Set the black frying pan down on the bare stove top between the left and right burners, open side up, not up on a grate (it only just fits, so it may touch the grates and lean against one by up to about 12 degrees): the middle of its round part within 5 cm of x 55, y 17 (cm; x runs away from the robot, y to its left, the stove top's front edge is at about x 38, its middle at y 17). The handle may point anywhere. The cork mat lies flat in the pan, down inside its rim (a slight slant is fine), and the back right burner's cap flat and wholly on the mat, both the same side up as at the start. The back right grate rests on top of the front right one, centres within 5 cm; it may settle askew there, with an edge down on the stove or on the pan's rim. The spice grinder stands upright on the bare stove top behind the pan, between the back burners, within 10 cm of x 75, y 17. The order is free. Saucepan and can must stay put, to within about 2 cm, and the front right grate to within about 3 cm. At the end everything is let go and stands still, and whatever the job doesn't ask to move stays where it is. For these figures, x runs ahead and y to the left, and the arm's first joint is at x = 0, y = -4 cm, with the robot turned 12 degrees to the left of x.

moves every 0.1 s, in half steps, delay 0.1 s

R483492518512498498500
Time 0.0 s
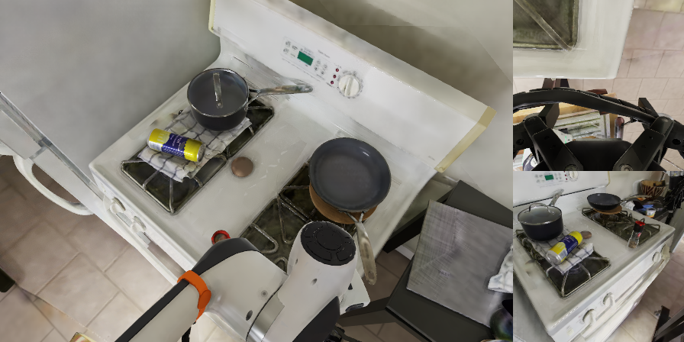C563 R527689251500596472583484446088e445581193

R467486536523498497500
R434470572547496494493
R402454593566494491493
R378442608580492489490
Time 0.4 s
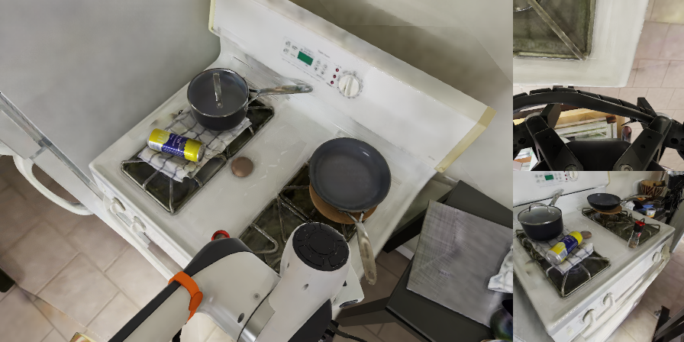C563 R524688258501599483583490445083e443581190

R364434610587490486495
R356444609581490487493
R354456607572492490500
R360476604547494492500
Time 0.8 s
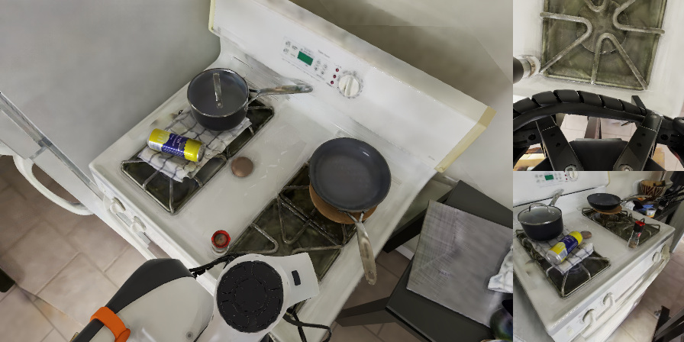C563 R506680277507597523585506448073e432583174

R373492601527498496500
R404502582512500498500
R430506567506502501500
R466506542
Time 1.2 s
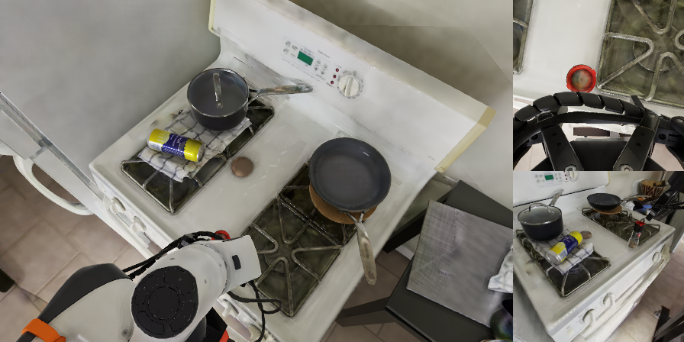C563 R489678290509593537587511452072e429585167

R488504525
R500500516
R502496512
R500494512
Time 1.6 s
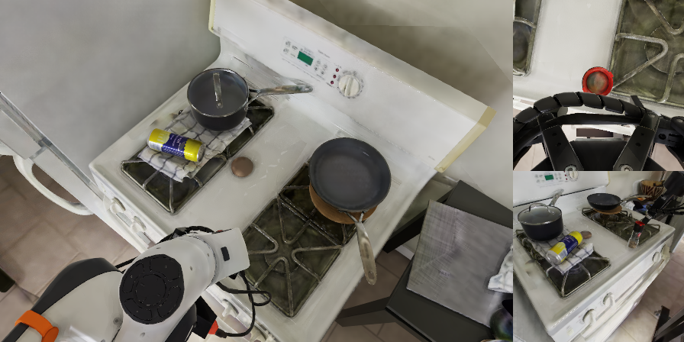C563 R485679294508593537587511452072e430584169

R501494510
R501496508
R499498506
hold
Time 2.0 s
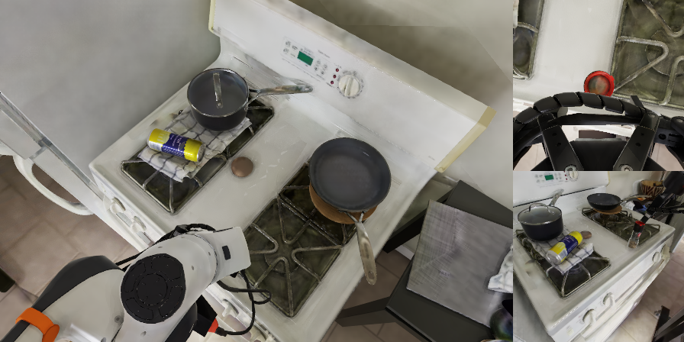C563 R485678295508592538586513451072e430584169

hold
hold
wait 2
R503522508
R505542519
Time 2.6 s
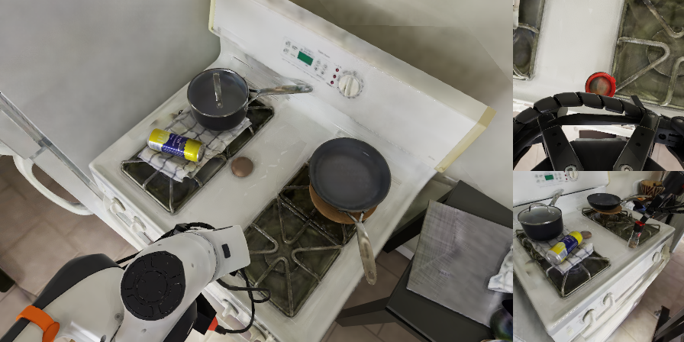C563 R485679295508592538586513451072e430584171

R505560525
R504570527
R503568523
R503560519
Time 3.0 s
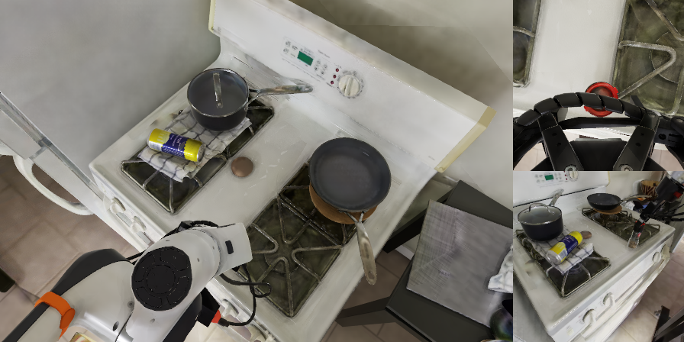C563 R486685299509592538586513450072e433582177

R501540510500498500460
R499522504500498498460
R500508500500496498460
R498500498502496498460
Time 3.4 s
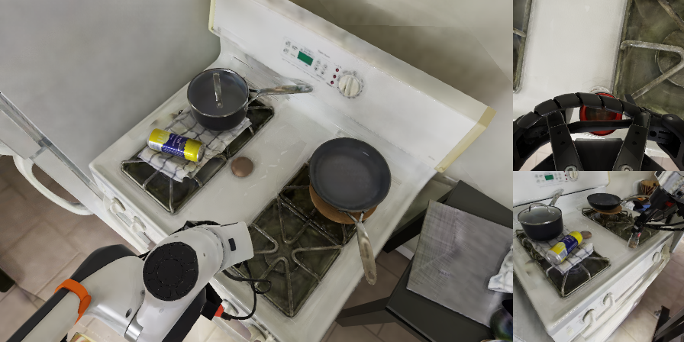C563 R486692301509592538585513449055e436581183

R498498498502496498460
R499498496500496500460
R499498496500496500460
R499500496500498500460
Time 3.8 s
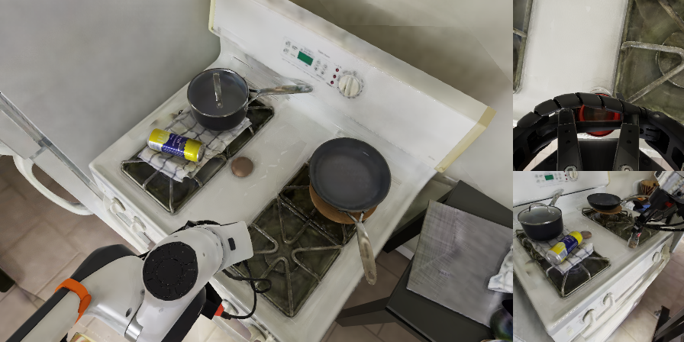C563 R486692301509592538586513450042e436581183

R499500496
R499500496
R499500496
R499500496
R496484497
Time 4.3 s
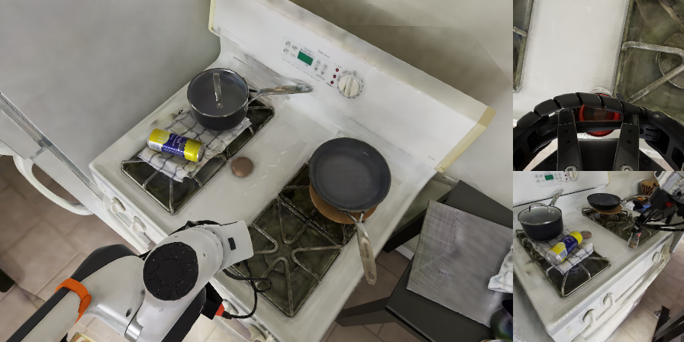C563 R486692302509592538586512451042e436581183

R496468499
R492444501
R490424503
R491422505
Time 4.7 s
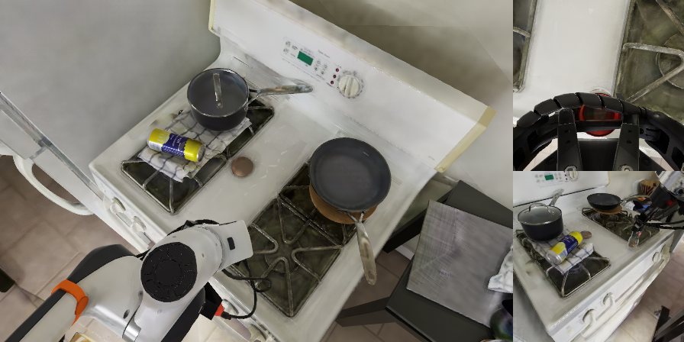C563 R486690301508592538586513451042e436581182

R493430505
R495454503
R498474502
R500486502
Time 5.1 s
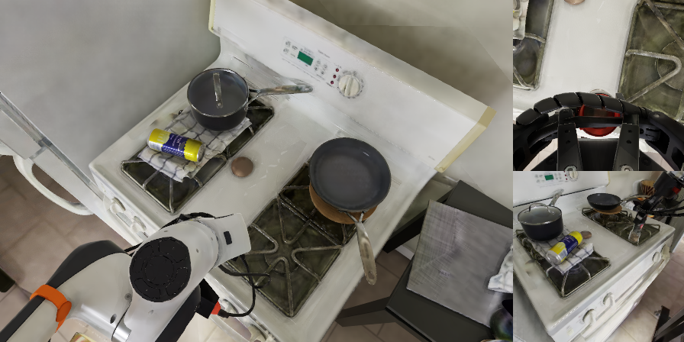C563 R484680302507591540587514452042e433582176

R502492502496504499490
R504492503
R508494501
R508496499
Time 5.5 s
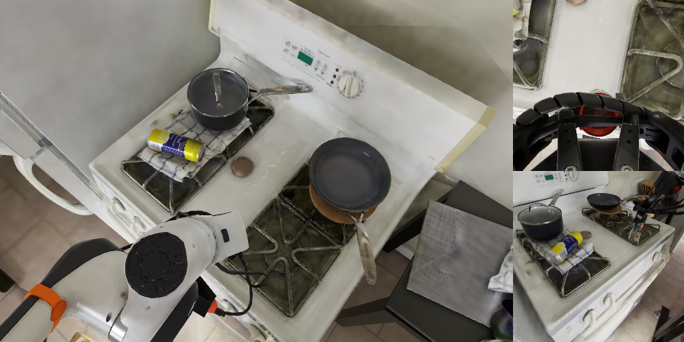C563 R484679302507592539586514451042e433582176

R506500499
R504502499
hold
hold
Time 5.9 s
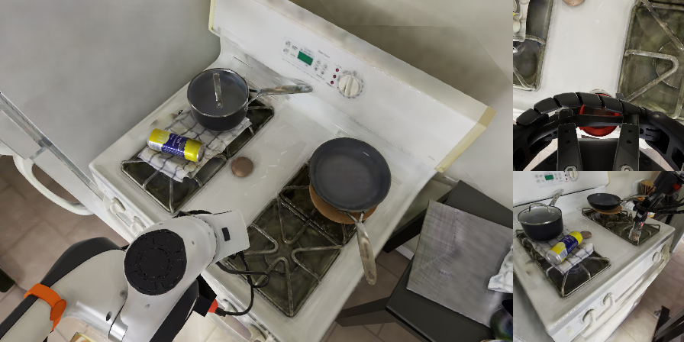C563 R484679302508592538586513451042e433582176

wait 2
R509502525498498498490
R519502549497498495490
R537500596495496491490
R554500637491496489490
R569502669489494488490
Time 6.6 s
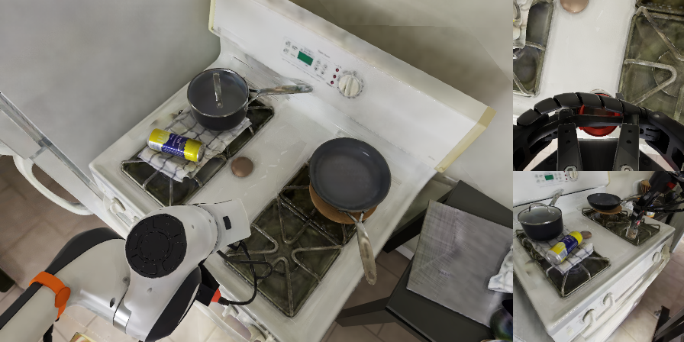C563 R486678306510592537587510452042e434581180

R581508687489494488490
R590514692491494493490
R599516691493496495490
R607516687494498497490
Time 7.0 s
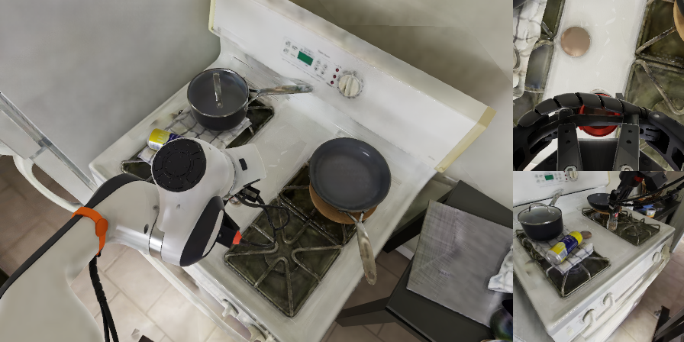C563 R497677331516593534589501454042e444582204

R614516681
R615514676
R615514672
R611514663
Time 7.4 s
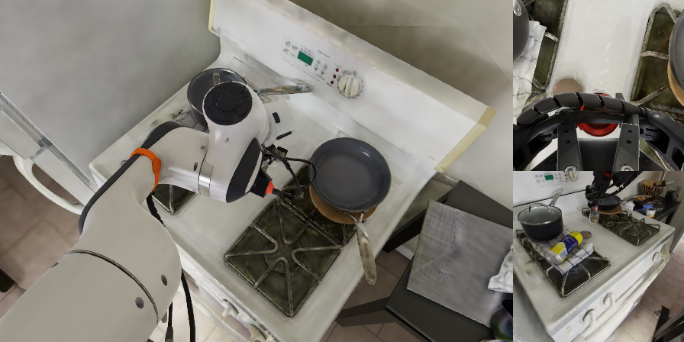C563 R510678351517593532589500454042e455589224

R604514656
R590526638
R578540622500494500490
R556550593500494498490
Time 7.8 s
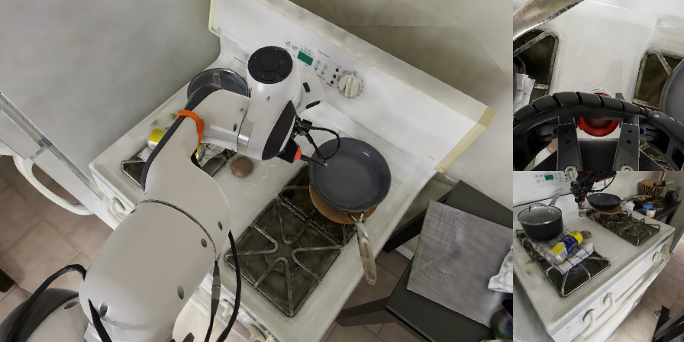C563 R527681371516594531588500452042e466605243

R537556570500494498490
R518550547500492498490
R505540533500492498490
R499520522501492496490
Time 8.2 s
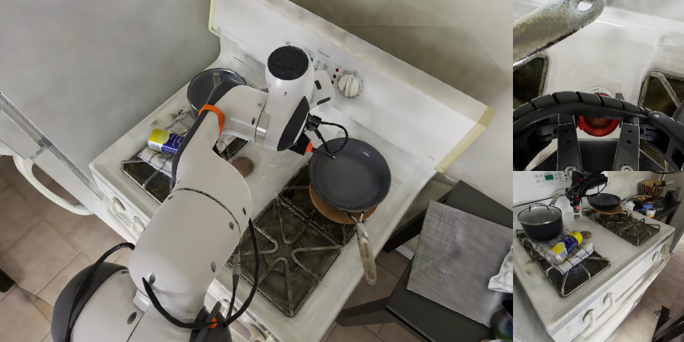C563 R533689379516594531588501452042e471617251

R496504518501492496490
R494500515501492496530
R492500513501492496530
R492500513501494496530
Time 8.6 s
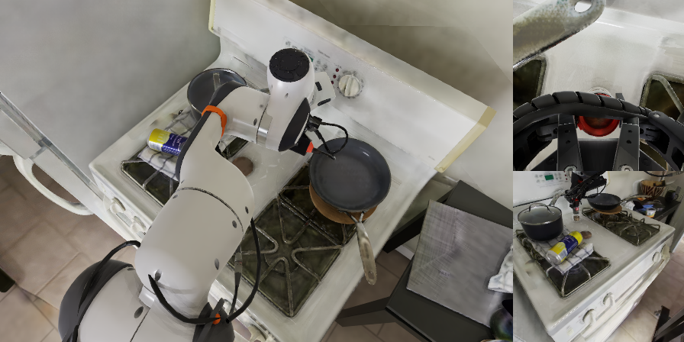C563 R533691380516594531588501452045e472619252

R492502513501494496523
R492506511500494498514
R495506509500496498506
R499506506
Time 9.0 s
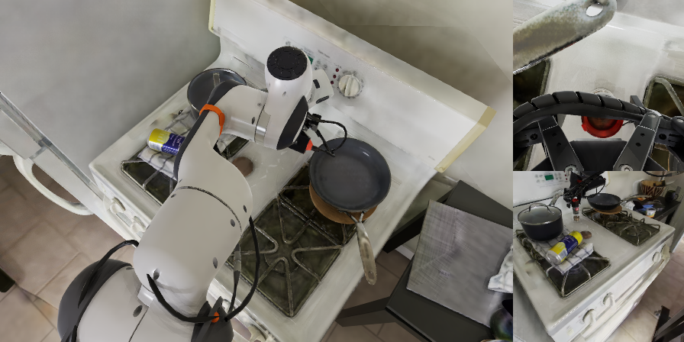C563 R532691381516594531589500454072e472619253

R504504503
hold
hold
hold
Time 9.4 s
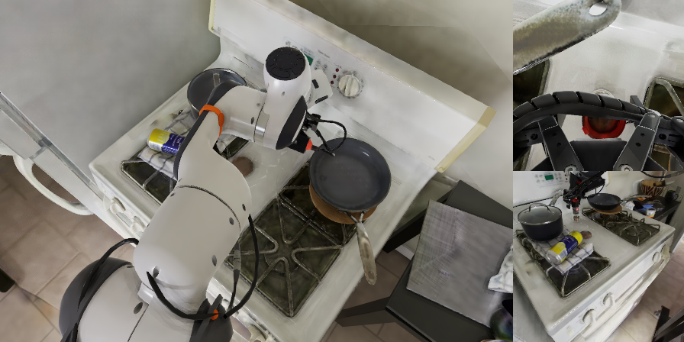C563 R532691382516594531589499455072e471620253

hold
hold
hold
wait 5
R487498478
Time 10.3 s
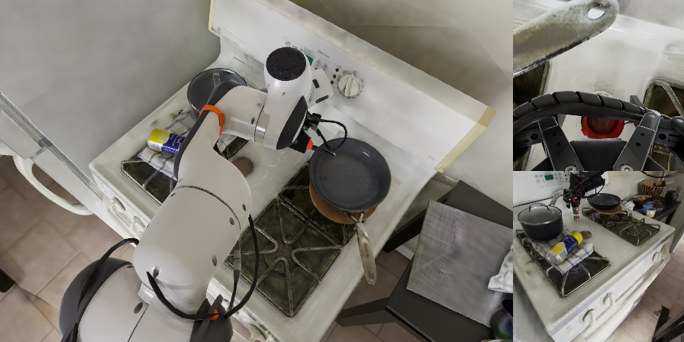C563 R533691382517593532589500455072e471619253

R478494459
R458492425500500500509
R440486395498500502509
R430484391490480501507
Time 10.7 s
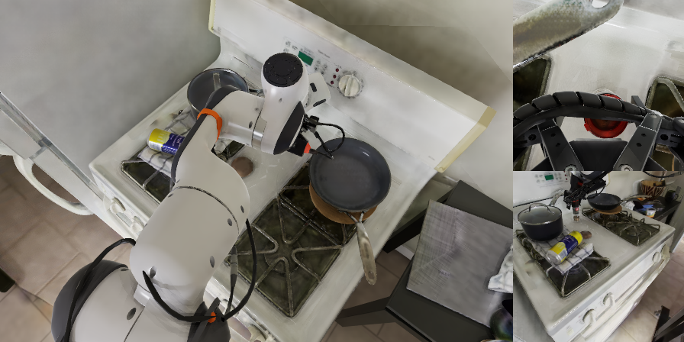C563 R532692381517593533589500455074e471617252

R426486395482460500500
R423494413476440499500
R421504428472428500500
R417510440470422500500
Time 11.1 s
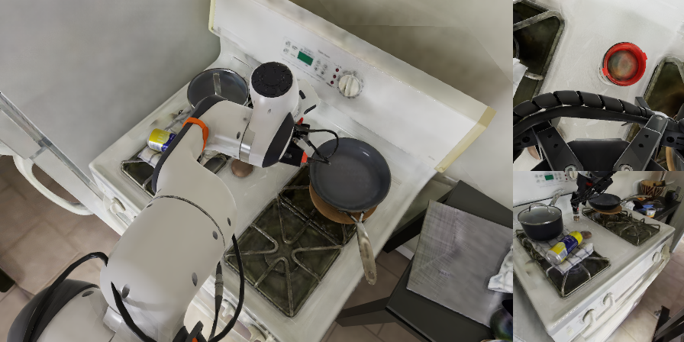C563 R523691370512595530596496473081e467607244

R418512448470418500500
R421510455470416498500
R425508455468416498500
R433506458468416496500
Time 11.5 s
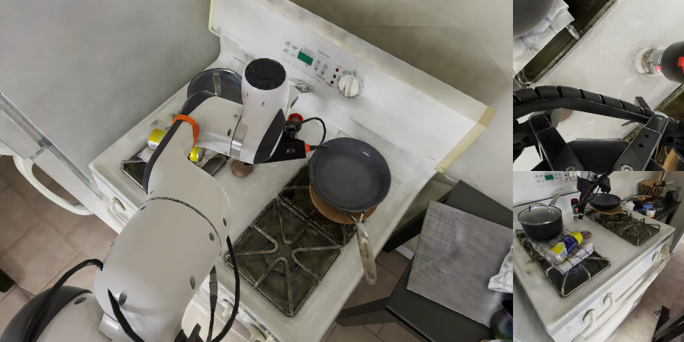C563 R511694365502598519599495515081e467605243

R440504463469416494500
R448514469473426494500
R453526473477436495500
R465536479483458494500
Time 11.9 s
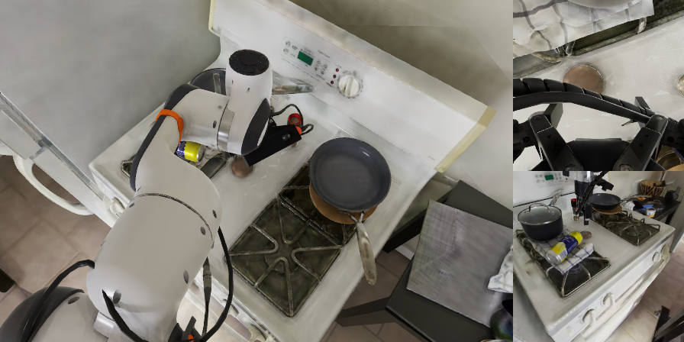C563 R501696361498600508587498549081e466605244

R474542484489476494500
R486528486493488495500
R496514487495492495500
R503502490497494494500
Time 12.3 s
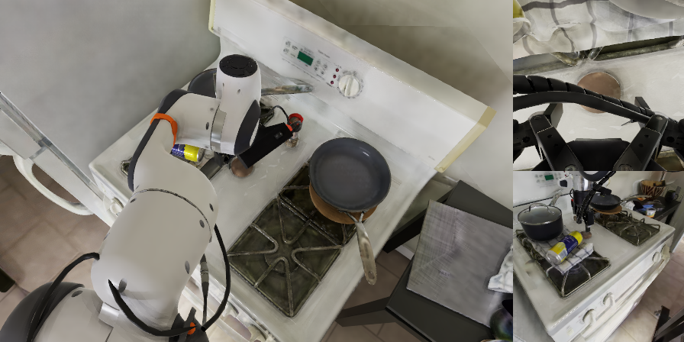C563 R495702359497600501578501563081e466607246

R505496491497496494500
R505496491497496494500
R503496490497496494500
R501496492
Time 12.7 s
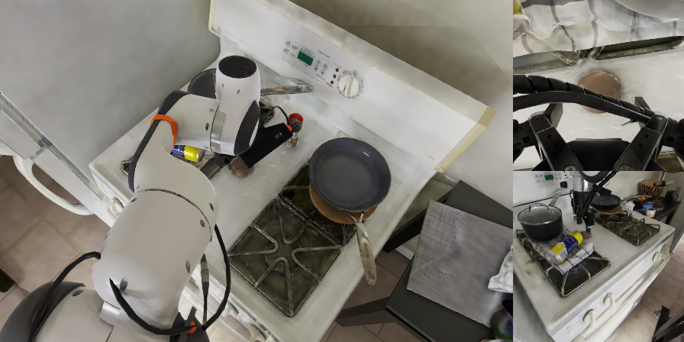C563 R495703359498600501577501564081e466607246

R499496492
R501496492
R501496490
R501496492
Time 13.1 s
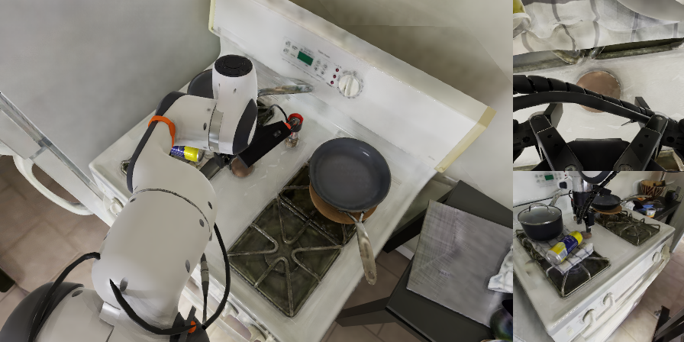C563 R496702359500600500575500566081e466607246

R499496492
R497496495
R497496495
R498498498
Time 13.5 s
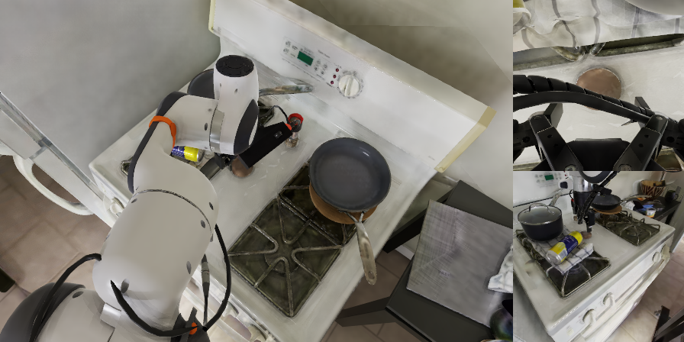C563 R496702358500600500576500565081e466607246

hold
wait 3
R502518500
R502536498
R502548500
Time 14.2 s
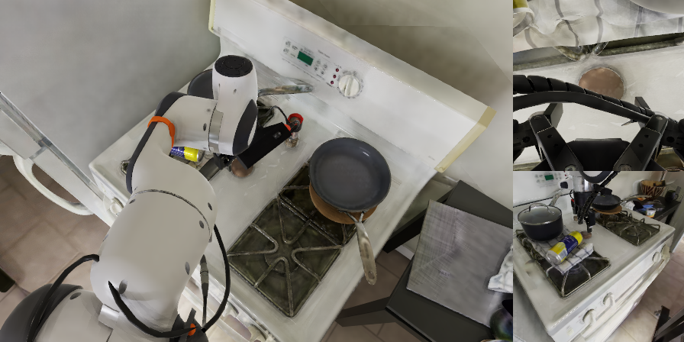C563 R495702358500600499576501565081e466607245

R503552505
R507552511
R508548515
R510536518506502499460
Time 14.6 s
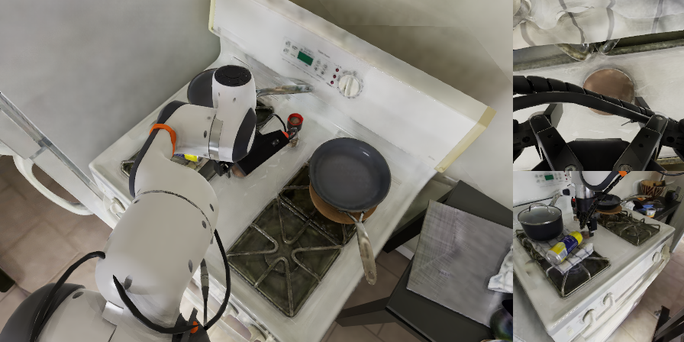C563 R495708355500600498576502565081e466607245

R509526519506502499460
R510516518506500499460
R508512517504500499460
R504516513502500500460
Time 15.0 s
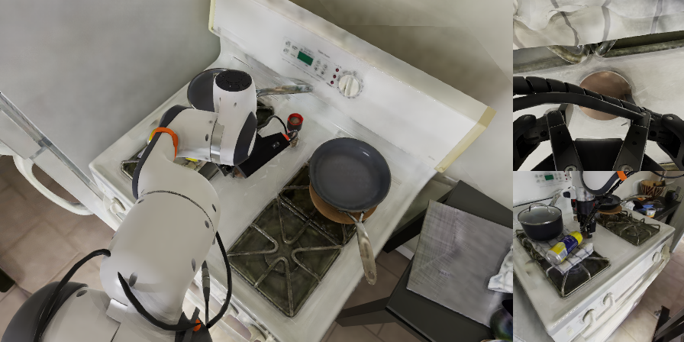C563 R495710356500600499576500565055e467608246

R503520510502500500460
R501524508500500502460
R501526506500500502467
R501528506500500502476
